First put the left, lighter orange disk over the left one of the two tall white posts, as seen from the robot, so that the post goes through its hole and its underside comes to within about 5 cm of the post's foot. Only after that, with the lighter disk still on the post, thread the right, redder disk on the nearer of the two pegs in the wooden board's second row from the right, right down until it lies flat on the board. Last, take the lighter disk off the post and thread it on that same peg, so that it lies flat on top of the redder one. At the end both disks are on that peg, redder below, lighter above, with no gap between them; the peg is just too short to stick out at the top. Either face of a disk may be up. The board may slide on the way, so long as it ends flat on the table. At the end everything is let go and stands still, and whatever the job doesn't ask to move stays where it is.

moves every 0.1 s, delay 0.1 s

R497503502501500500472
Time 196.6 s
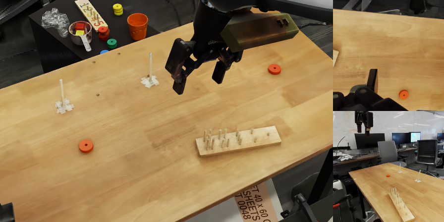C550 R515658395479596482420473446084e598580309

R495506503502499501472
R487514507504498501476
R480521511506497502485
R473529514507496502493
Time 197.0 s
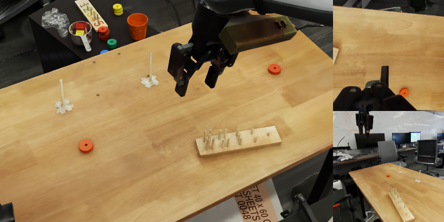C550 R514660397479596484420473446059e598580310

R469534516508496503500
R470533515507496503500
R468534515507496503500
R467533516507496503500
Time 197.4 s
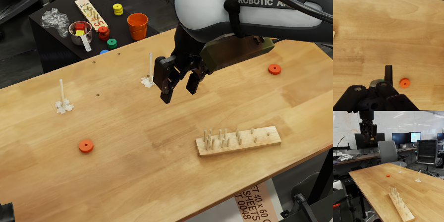C550 R506669401478597491422477441056e594578315

R466534517508496504500
R474525512505496503500
R474526512505496503500
R472526514506496503500
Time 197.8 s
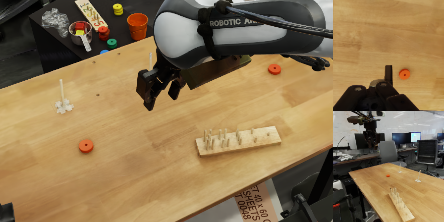C550 R498678406476597498424480438056e588576321

R468530516508496504500
R475524511506496503500
R474527511506496503500
R472527514506496503500
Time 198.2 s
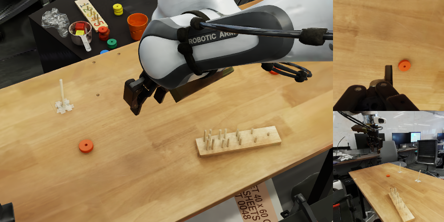C550 R491686410474596504427483434056e582576328

R468530516508496504500
R475524512505496503500
R473526513506496503500
R471527516507496503500
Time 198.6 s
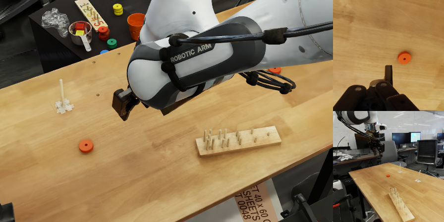C550 R484694413471595510429486431056e576576335

R466529519508496503500
R472523515506496502500
R470526517506496502500
R468527519507496502500
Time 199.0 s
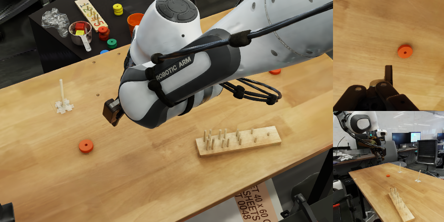C550 R477703417468594516431489428056e568578344

R464530521508495502500
R461534522508496503500
R460537522508497503500
R463535522508498503500
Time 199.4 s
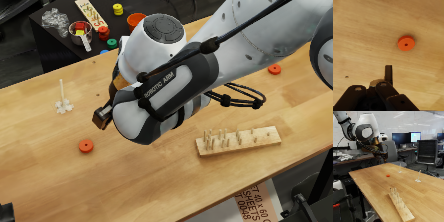C550 R470710421466592521435493424056e560582351

R463536523508498503500
R463536523507498503500
R467531521506498503500
R469531521505499502500
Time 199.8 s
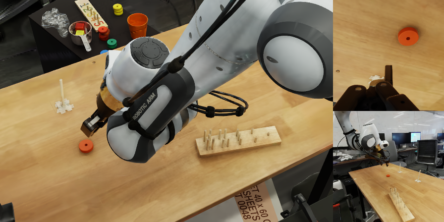C550 R461720426463589526438497422056e549589359

R472528520504499502500
R474525518504500501500
R478519515503500501500
R482517513
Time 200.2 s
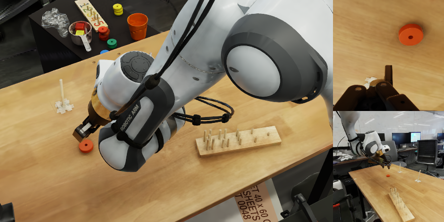C550 R455729430462588529439499421056e541596364

R484514511
R487512510
R489510509
R489509508
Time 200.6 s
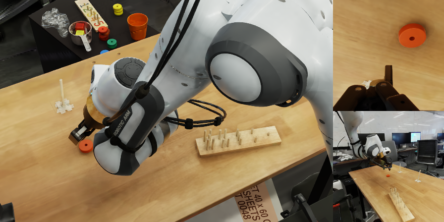C550 R452733431461587529439500421056e537600366

R490507507
R491507507
R492508507
R493507506
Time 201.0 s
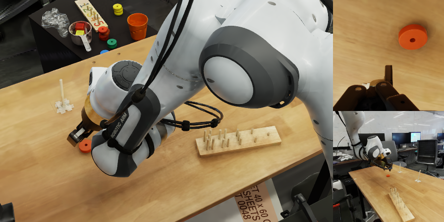C550 R451736432461587529439500421056e535602367

R494505506
R495503505
R495501505
R495499505
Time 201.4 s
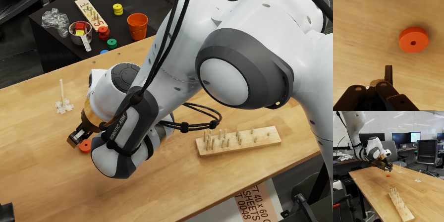C550 R450737432461587529439500421056e534604368

R495499505
R496499504
R497500502
hold
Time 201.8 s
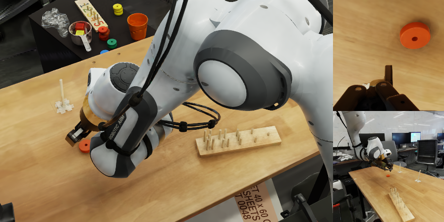C550 R449737433461587530438500421056e534604368

hold
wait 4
R501503499
R501507499
R502515499
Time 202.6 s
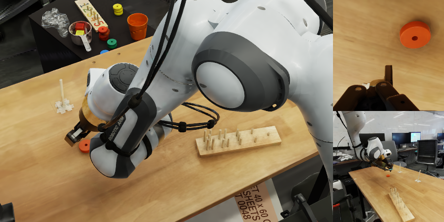C550 R449737434461587531438500421056e533605368

R502521499
R501520499
R500519500
R498516501
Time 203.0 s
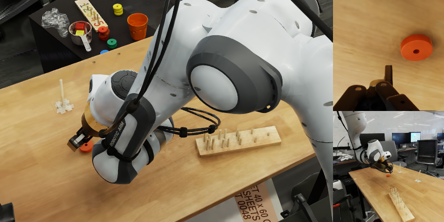C550 R450742433461587531438500421056e531607369

R498514501
R498510501
R498509501
R498509501
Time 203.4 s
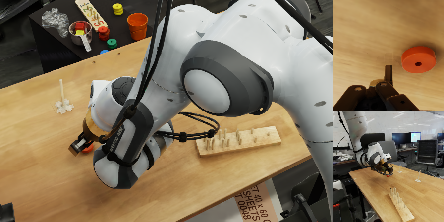C550 R450746433461587531438500421056e530610371

R498507501
R498507500
R499507500
R499505500
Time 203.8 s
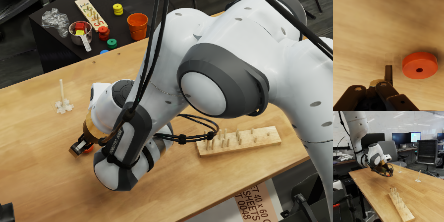C550 R450748433461587531438500421056e529612371

R499504500
R499502500
hold
hold
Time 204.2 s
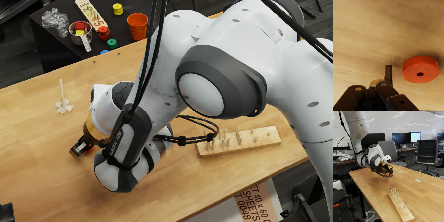C550 R450750433461587531438500421056e528613372

hold
R499500500500500501460
R499500500500500501460
R500500499500500500460
R500501499500500500460
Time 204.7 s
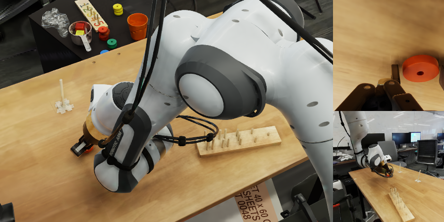C550 R450749433461587531438501421040e528613372

R500500499500500500464
R500500499500500500464
R500500499500500500464
hold
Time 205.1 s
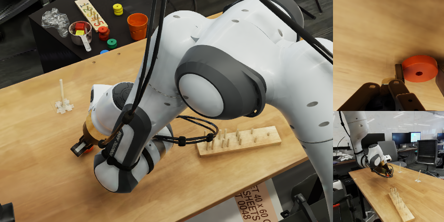C550 R450749433461587531438500421036e528613372

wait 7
R501497500
R501493500
R501485500499501500490
R501476500499502500490
R500462505499504501490
R500450509498505501490
R499444521497507500490
R498441533496508500490
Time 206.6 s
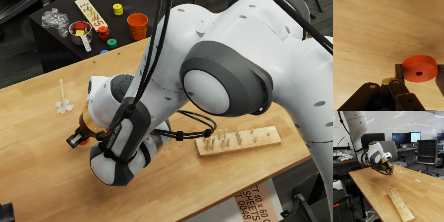C550 R447742436459585533436499423036e530609370

R496443547496509500490
R494446556496509501490
R492451560496509501490
R490455560496509501490
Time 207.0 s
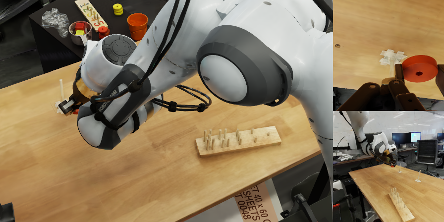C550 R445726449460585534430496428036e535604370

R487460555496508501490
R486463550496508501490
R487472542497507501490
R488479537497506500490
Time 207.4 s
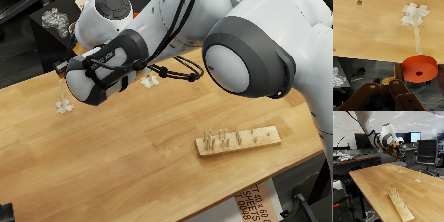C550 R442712465461585535425493434036e538604373

R490488528498504500490
R492493521498504500490
R495497513498503500490
R498500508
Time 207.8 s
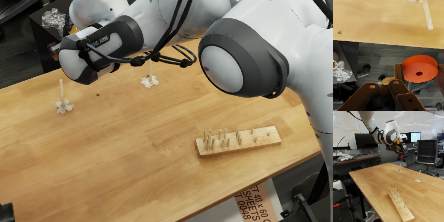C550 R440708473462585536423492437036e537606375

R499500505
R500500504
R501499503
R501499503
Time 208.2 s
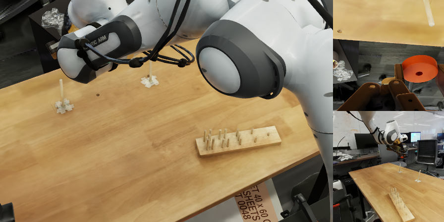C550 R439708474462585536422491438036e536607375

R501499503
hold
hold
hold
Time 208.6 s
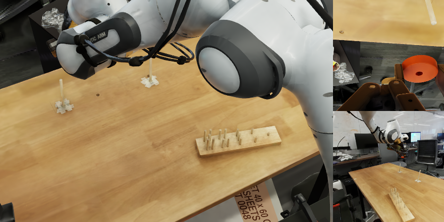C550 R440707475463586535422491438036e536607375

hold
hold
hold
hold
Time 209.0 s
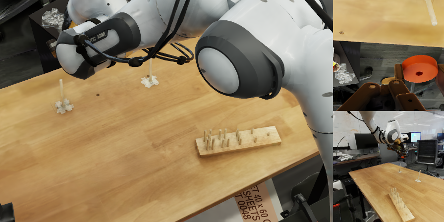C550 R439708475463586535422491439036e536608375

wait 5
R497502497
R495504495
R489510491
R486514489
R485515490
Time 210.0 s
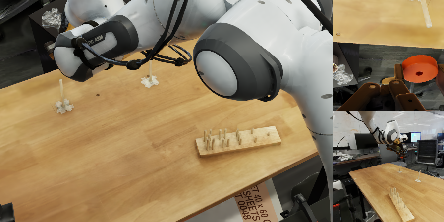C550 R438709473463586535422491439036e535608375

R487515494
R490513498
R494512501503500501490
R495510503503500501490
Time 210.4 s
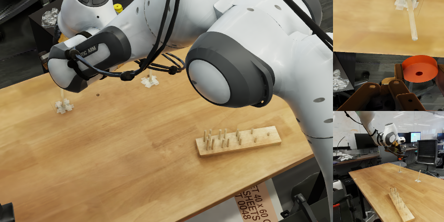C550 R434713469463587534422491439036e532610374

R496509503
R496508502
R496508502
R497507503
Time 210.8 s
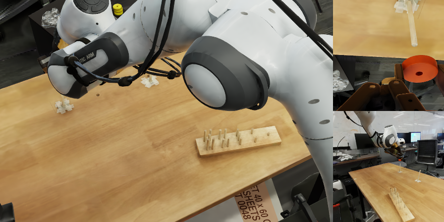C550 R434716469463586535422491439036e531612374

R497505503
R498503504
R498501503
R498501503
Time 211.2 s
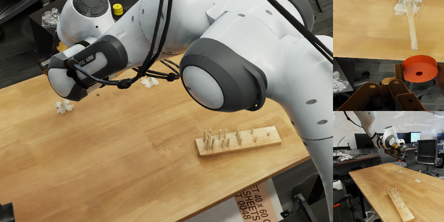C550 R434717469463586535422491439036e531613374

R498500503
R498501503
R499501502
R499501502
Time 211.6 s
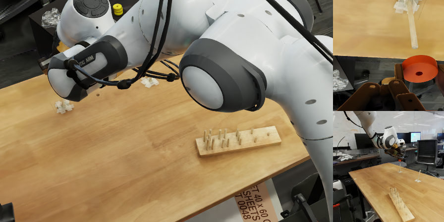C550 R433717469463586535422491439036e530613375

hold
hold
hold
hold
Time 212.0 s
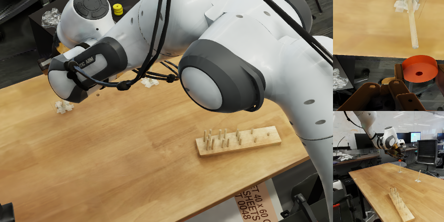C550 R433718470462585536422492438036e530613375

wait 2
R501502500
R501503500
R501506499
R501508499
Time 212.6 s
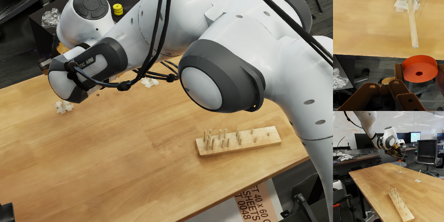C550 R433718470463585536422492438036e530613375

R500509500
R500509500
R500508500
R499507500
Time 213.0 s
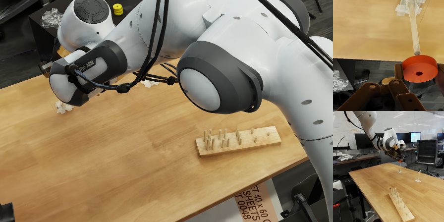C550 R433720470463586536422492438036e530614375

R499506500
R498505500
R498503500
R498502500
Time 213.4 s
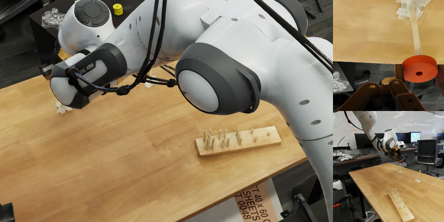C550 R433722470463586536422492438036e529615376

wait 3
R499501499
R499502498
R499503498
R499504498
R499504498
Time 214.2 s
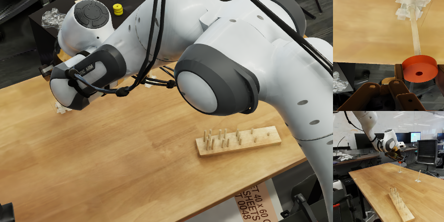C550 R433723470463585536422492438036e529616376

R499504498
R499504499
R499504499
R499504499
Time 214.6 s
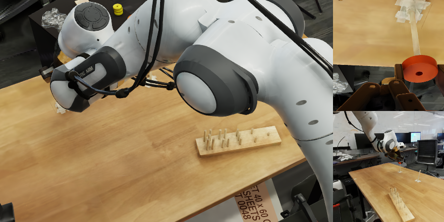C550 R433724469463585536422492438036e529617376

R499504499
R499503499
R499502499
hold
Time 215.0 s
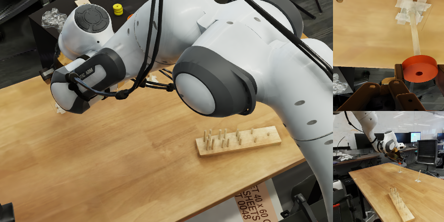C550 R433725469463585536422492438036e528617376

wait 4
R500501500
R500502499
R500504499
R500505499
R500506499
R499507499
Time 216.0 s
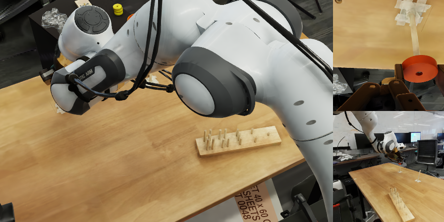C550 R433726469463585536422492438036e528618376

R499508499
R499508499
R499509499
R499509499
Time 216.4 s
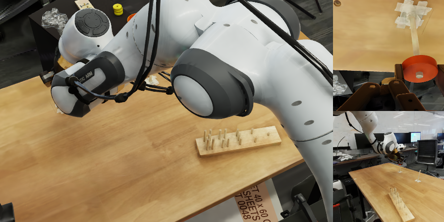C550 R432728469463585536422492438036e528619377

R499509499
R499509499
R500509499
R500509499
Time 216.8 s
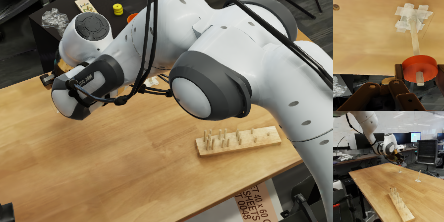C550 R432730469463585536422492438036e527620377

R500509499
R499509499
R499509499
R499509499
